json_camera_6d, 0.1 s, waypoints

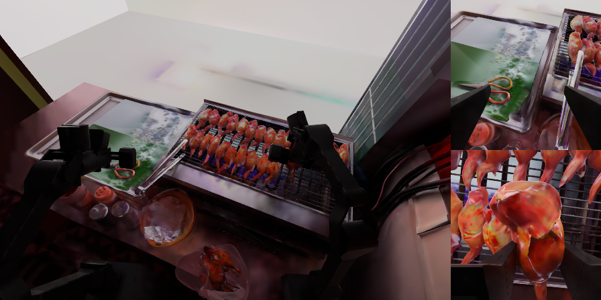R 253 52 760, 9 37 92, 97 19 -17, 34. L -363 7 674, 5 -19 98, 100 7 -3, 86. Camera 914, 0 -63 -78
{"right": {"position": [0.253, 0.052, 0.760], "rotation": [0.243, -0.908, 0.340, 0.966, 0.194, -0.173], "gripper": 0.034}, "left": {"position": [-0.363, 0.007, 0.674], "rotation": [0.059, -0.979, -0.193, 0.997, 0.067, -0.034], "gripper": 0.086}}

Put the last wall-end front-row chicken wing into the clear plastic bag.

{"right": {"position": [0.231, 0.057, 0.755], "rotation": [0.257, -0.905, 0.340, 0.962, 0.208, -0.175], "gripper": 0.028}, "left": {"position": [-0.363, 0.007, 0.673], "rotation": [0.059, -0.979, -0.194, 0.997, 0.066, -0.034], "gripper": 0.086}}
